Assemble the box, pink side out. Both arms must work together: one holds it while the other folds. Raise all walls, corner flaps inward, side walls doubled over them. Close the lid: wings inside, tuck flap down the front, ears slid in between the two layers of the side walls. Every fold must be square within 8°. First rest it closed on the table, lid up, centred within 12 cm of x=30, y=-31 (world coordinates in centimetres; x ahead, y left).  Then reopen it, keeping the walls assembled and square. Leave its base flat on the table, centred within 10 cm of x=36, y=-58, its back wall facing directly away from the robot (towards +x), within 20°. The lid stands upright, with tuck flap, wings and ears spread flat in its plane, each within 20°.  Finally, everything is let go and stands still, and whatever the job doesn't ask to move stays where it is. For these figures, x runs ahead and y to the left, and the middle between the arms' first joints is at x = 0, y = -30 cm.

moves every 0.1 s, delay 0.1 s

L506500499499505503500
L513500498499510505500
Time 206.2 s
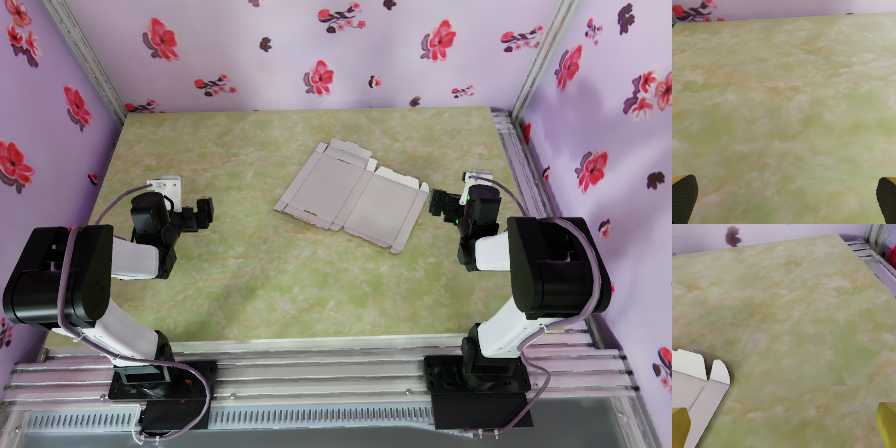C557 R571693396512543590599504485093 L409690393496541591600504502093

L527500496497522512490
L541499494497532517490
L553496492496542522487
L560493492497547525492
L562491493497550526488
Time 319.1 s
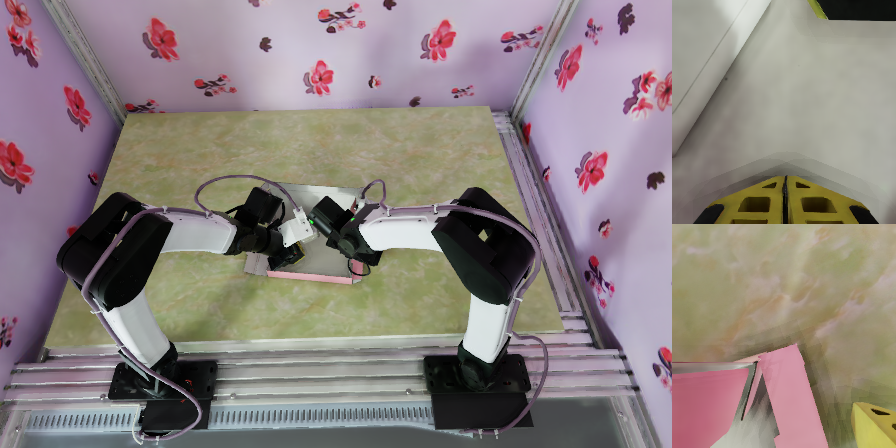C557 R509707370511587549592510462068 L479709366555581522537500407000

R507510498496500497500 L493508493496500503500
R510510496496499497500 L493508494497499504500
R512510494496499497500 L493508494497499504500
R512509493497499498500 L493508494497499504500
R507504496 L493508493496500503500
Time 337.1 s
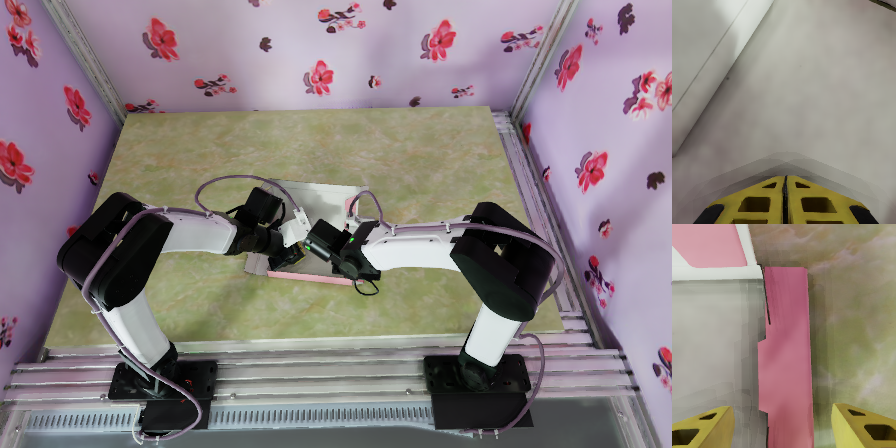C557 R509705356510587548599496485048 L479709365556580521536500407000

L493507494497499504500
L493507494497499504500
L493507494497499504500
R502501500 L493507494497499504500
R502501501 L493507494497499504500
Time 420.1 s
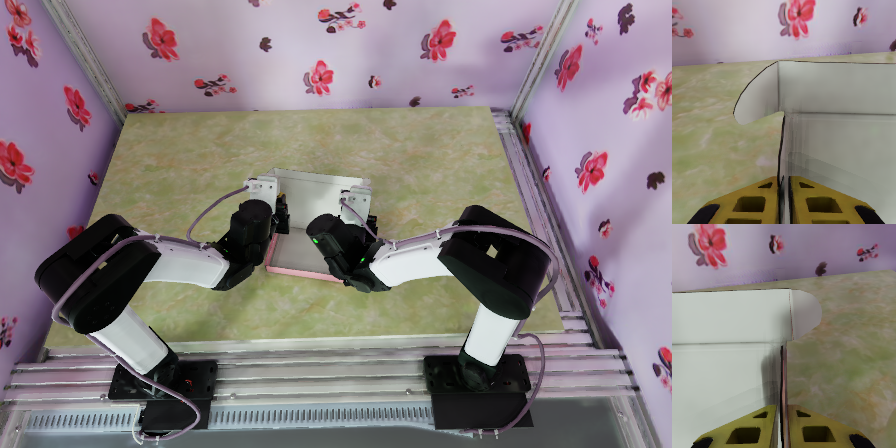C557 R510683381519527594598499481005 L465679387516527595599498484004

L498503499
R500497500 L498502499
R500496500
R500496500500500501512 L500501499500500500513
R499496499501500501512 L500500499500500500513
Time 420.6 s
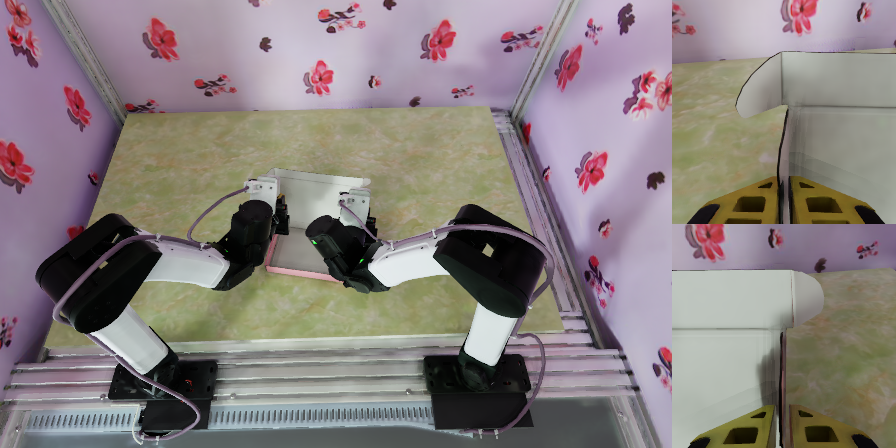C557 R510684381519528594598497481007 L465679387515528595599499484006

R498494493501500501515 L499498492500500500516
R497491487501500502510 L498497486500500500509
R496488476501500502506 L495493475500500500506
R496483468502501502500 L493489465
R501481470503500502500 L491488466
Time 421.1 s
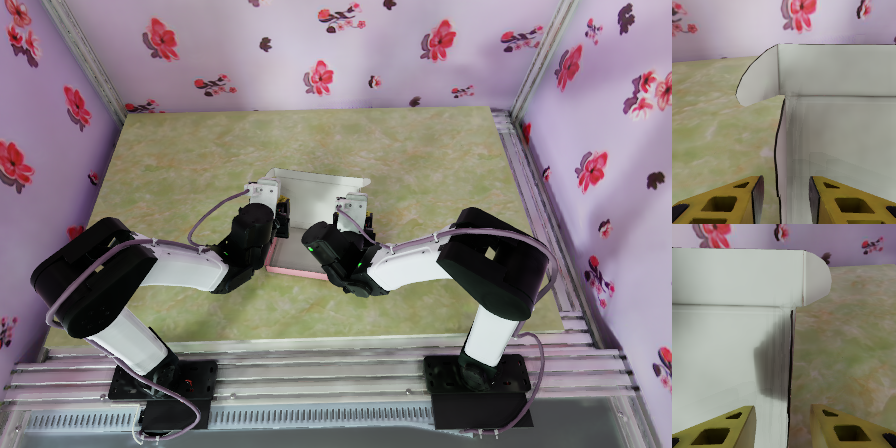C557 R508684376517530594599496484025 L465679384515528595599500484025

R505482476503499502500 L490491471
R514483490503490501505 L489495483499501500500
R520486497502481500505 L489498490498503501500
R518486504502469500507 L491496496498505501506
R509478512503460504500 L493494498498508501506
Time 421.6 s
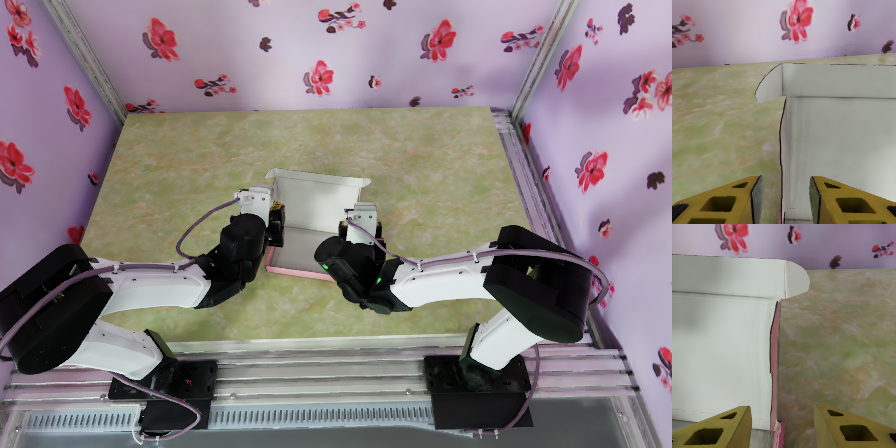C557 R512680369506531595600496495031 L463673377516526595599498484026

R500473512504453505506 L496493499498510501506
R492473508505448505500 L499491498499512501500
R487474503505444504507 L502490498499513501505
R485478498505441503505 L503488499499514501500
R482481492505441502506 L504487499499514500505
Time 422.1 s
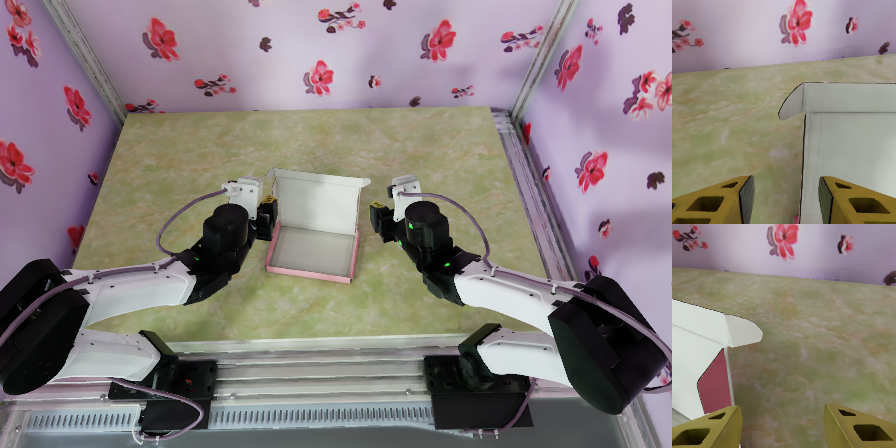C557 R524674378467532589594503534041 L459669378521527594598498479035

R481479489505442502500 L506484500500513500500
R478478488506451503500 L509484499501512499500
R478483484506461503500 L510485498502510499500
R479490481505472503500 L509487497502508499500
R484493484504481502500 L507488498502507499500
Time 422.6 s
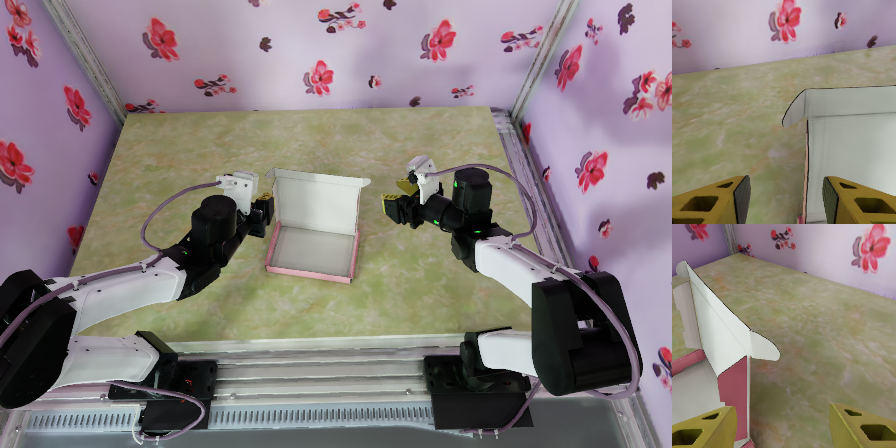C557 R524670378427530562566506575045 L458668379527530591596499472038

R490493491504488502500 L506486498503506498500
R493492495504492501500 L506485499504505498500
R495492497503494501500 L506485499504505498500
R496493499503495501500 L505487499503504498500
R497494499503496501500 L503491500502503498500
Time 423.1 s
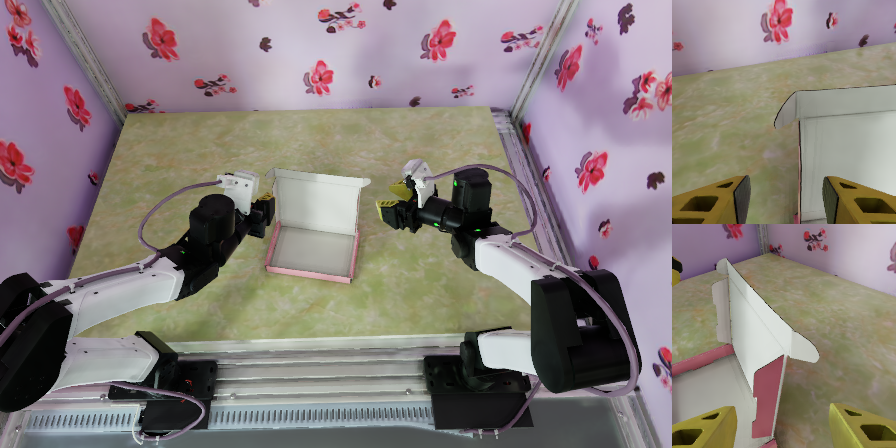C557 R522669376422528556560505580045 L459666378531529591595499468038

R498497499502497500500 L502495500
R499497500
R500498501
hold
hold
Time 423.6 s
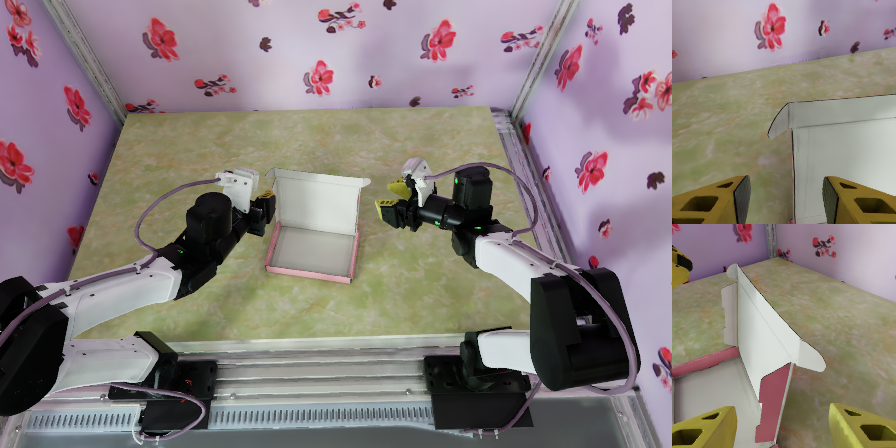C557 R521668376420527554557504582045 L460665378533528590594498466038

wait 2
R498500503500501501500
R496501505
R491503511500501502500
R487503516500502503500
R483502520500502504506
R483500522501504505506
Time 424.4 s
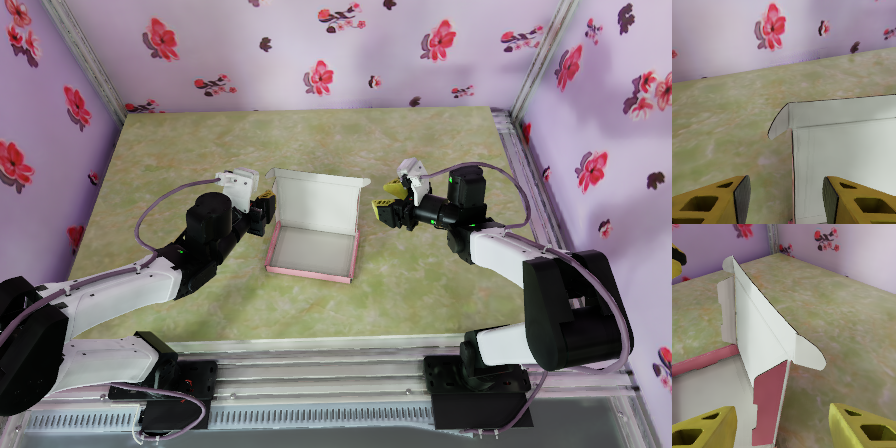C557 R518672379419528552556508583048 L460665378533528590594498466039

R486497522502505505500
R488495520502505505500
R493493516502505504500
R496492512502505503500
R499493508502505502492
